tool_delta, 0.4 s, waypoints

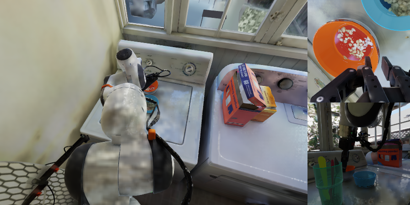R -94 678 603, 11 95 31, -76 28 -58, 24. Camera 769, -2 81 58, 100 3 0

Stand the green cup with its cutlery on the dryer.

R490509430491493494508
